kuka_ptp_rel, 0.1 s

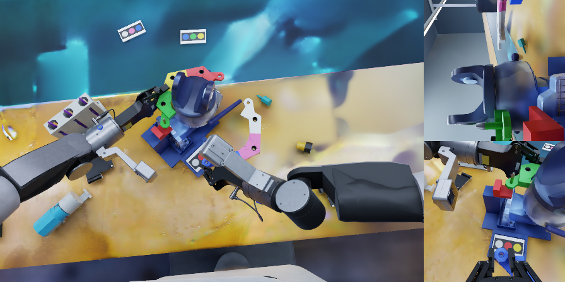R joints 55 53 -101 -132 73 19 -37, 293 24 117, 45 60 -66, 77 -64 -6, 20. L joints -65 51 119 -80 26 -10 44, 477 112 119, 58 -80 -11, -5 10 -99, 14. Camera 151 -13 854, 25 3 -97, -9 -99 -6

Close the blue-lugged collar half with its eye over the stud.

R: PTP_REL {A1 -1.24, A2 -4.06, A3 3.61, A4 0.77, A5 4.62, A6 0.65, A7 -6.43}
R: GRIP(0.0)
L: GRIP(0.0)
